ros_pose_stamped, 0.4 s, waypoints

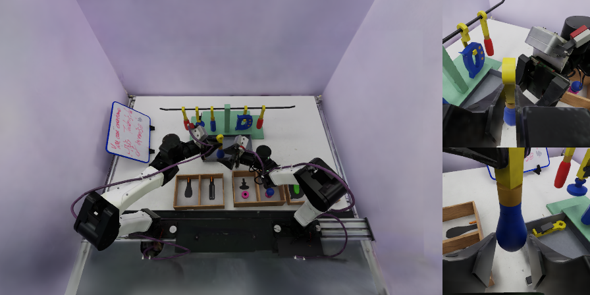R 280 14 149, 34 94 -3, 94 -34 -1, 41. L 279 21 253, 43 -90 -2, -90 -43 0, 12. Camera -165 7 950, 52 1 -86, 0 -100 -1
right_pose: {position: {x: 0.2803, y: 0.0138, z: 0.1488}, orientation: {x: -0.588, y: -0.409, z: -0.569, w: 0.405}}
right_gripper: {position: 0.0408}
left_pose: {position: {x: 0.2790, y: 0.0210, z: 0.2534}, orientation: {x: 0.603, y: -0.380, z: 0.594, w: 0.372}}
left_gripper: {position: 0.0119}

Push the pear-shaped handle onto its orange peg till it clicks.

right_pose: {position: {x: 0.2823, y: 0.0158, z: 0.1548}, orientation: {x: -0.581, y: -0.410, z: -0.577, w: 0.402}}
right_gripper: {position: 0.0000}
left_pose: {position: {x: 0.2796, y: 0.0216, z: 0.2531}, orientation: {x: 0.602, y: -0.382, z: 0.593, w: 0.374}}
left_gripper: {position: 0.0000}
